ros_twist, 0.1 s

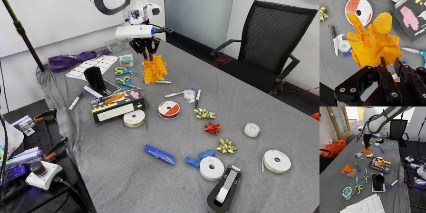R 644 -78 233, 14 -1 -99, -62 78 -9, 23. Camera 281 -727 624, 39 63 -68, 82 -57 -6

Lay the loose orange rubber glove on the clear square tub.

twist: {linear: {x: 0.100, y: 0.103, z: -0.003}, angular: {x: -0.02, y: -0.07, z: 0.39}}
gripper: {position: 0.000}
